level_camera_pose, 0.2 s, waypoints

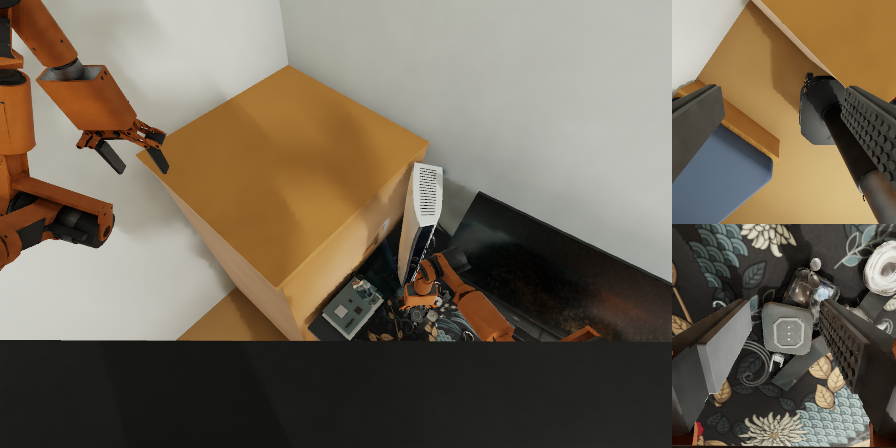R 244 1013 327, 12 99 4, 99 -12 2, 46. L -360 439 405, 1 100 -1, 100 -1 -1, 73. Base. Camera 1039, -1 84 54, 100 1 0
R561753332512599504599488502046 L410610351501600499600499499073 B500500500

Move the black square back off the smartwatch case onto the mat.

R562755330512599504599488502048
